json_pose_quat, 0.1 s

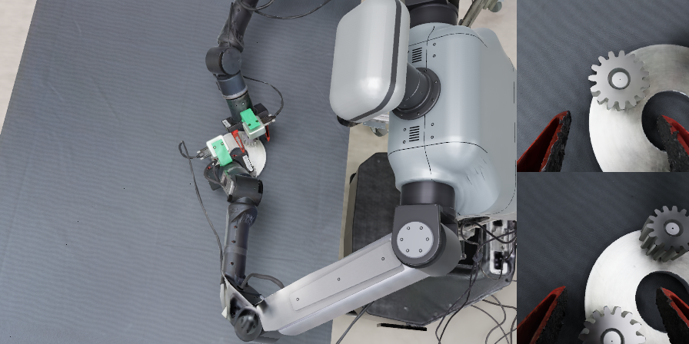R 322 -54 42, -37 56 -74, 84 54 0, 57. L 393 13 34, 32 -50 -81, -84 -55 0, 57. Camera 263 444 1408, 3 -29 -96, -99 -11 0
{"right": {"position": [0.322, -0.054, 0.042], "rotation": [0.316, -0.447, -0.820, -0.169], "gripper": 0.057}, "left": {"position": [0.393, 0.013, 0.034], "rotation": [0.149, 0.836, -0.453, 0.272], "gripper": 0.057}}

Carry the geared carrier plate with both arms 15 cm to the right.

{"right": {"position": [0.322, -0.055, 0.034], "rotation": [0.314, -0.448, -0.820, -0.169]}, "left": {"position": [0.392, 0.012, 0.028], "rotation": [0.152, 0.833, -0.456, 0.274]}}
